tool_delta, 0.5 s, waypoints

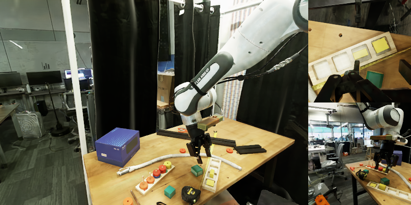R 205 428 577, 26 92 -29, -76 1 -64, 62. Camera 527, -1 27 96, 100 5 0

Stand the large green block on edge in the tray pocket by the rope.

R433496523484545522501
